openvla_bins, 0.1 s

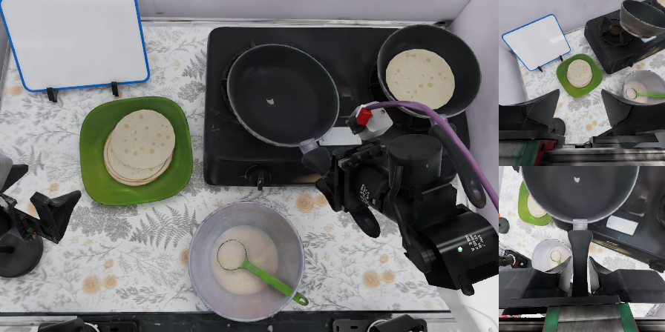R 137 20 629, -45 -38 81, 89 -30 35, 30. L -305 24 559, 36 -68 64, 91 41 -8, 92. Camera 852, 3 -26 -96

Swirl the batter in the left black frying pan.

126 118 133 132 132 122 0 128 128 128 128 128 128 255
